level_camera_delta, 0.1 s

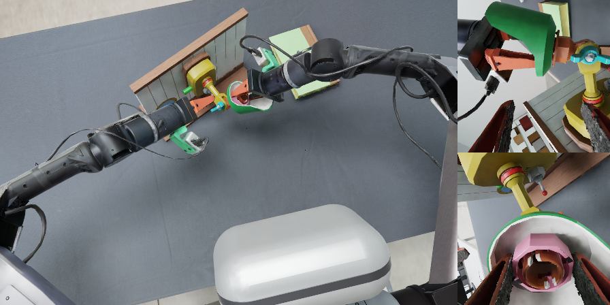R 34 799 355, -69 73 -1, 73 69 7, 41. L -57 751 325, 70 43 57, -55 83 5, 51. Camera 1029, 0 96 27, 100 0 0

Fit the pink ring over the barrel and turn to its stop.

R493507498500499499481 L500500500500500500499
